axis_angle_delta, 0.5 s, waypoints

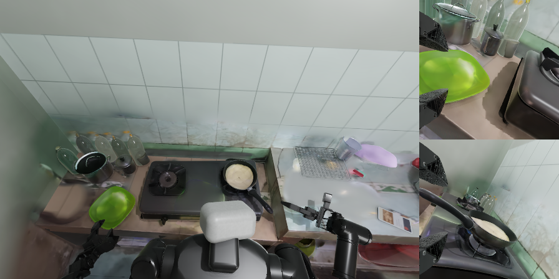R 351 -328 315, 41 90 -15, 39 -32 -86, 74. L 196 596 189, 83 10 -56, -44 -52 -74, 60. Camera -89 49 1310, 64 3 -76, 7 -100 3

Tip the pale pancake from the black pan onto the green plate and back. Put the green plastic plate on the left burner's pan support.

right position: 2.6 3.4 -1.8; rotation: 0.34 0.83 -0.44 22.0; gripper: 6.9
left position: -2.3 1.3 -6.6; rotation: 0.98 -0.21 -0.05 14.3; gripper: 5.2
